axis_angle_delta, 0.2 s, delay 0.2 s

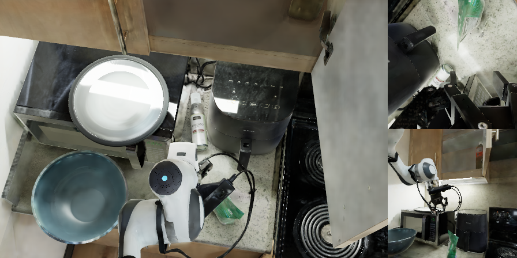R 524 6 305, 29 -16 -94, -68 66 -32, 52. Camera 162 -20 1532, 38 3 -92, 9 -100 0

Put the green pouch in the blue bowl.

position: -0.7 -6.0 -4.1; rotation: 0.46 0.82 -0.34 14.3; gripper: 5.2
